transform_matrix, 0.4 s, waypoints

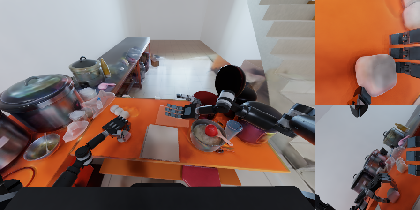R 612 -117 301, 4 87 49, 3 -50 87, 114, tips -112 -41 144, -160 -171 131, -135 -194 131, -109 -214 122. L 512 263 35, -9 6 -99, 99 13 -8, 71, tips -110 54 139, -130 139 138, -102 155 137, -77 173 130. Base. Camera 37 1 773, 75 0 -66, 0 -100 0
right matrix: -0.999 0.032 0.044 0.612 0.023 -0.495 0.868 -0.117 0.049 0.868 0.494 0.301; gripper: 0.114; thumb: -0.112 -0.041 0.144; index: -0.160 -0.171 0.131; middle: -0.135 -0.194 0.131; ring: -0.109 -0.214 0.122
left matrix: -0.127 0.988 -0.085 0.512 0.989 0.132 0.061 0.263 0.071 -0.077 -0.994 0.035; gripper: 0.071; thumb: -0.110 0.054 0.139; index: -0.130 0.139 0.138; middle: -0.102 0.155 0.137; ring: -0.077 0.173 0.130
base: 0.000 0.000 0.000

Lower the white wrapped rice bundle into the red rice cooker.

right matrix: -0.998 0.032 0.045 0.612 0.023 -0.494 0.869 -0.117 0.050 0.869 0.493 0.301; thumb: -0.112 -0.042 0.144; index: -0.159 -0.171 0.131; middle: -0.134 -0.193 0.131
left matrix: -0.126 0.988 -0.085 0.517 0.990 0.131 0.055 0.259 0.065 -0.077 -0.995 0.035; gripper: 0.038; thumb: -0.105 0.054 0.139; index: -0.122 0.128 0.126; middle: -0.095 0.145 0.135; ring: -0.054 0.140 0.122
base: 0.000 0.000 0.001
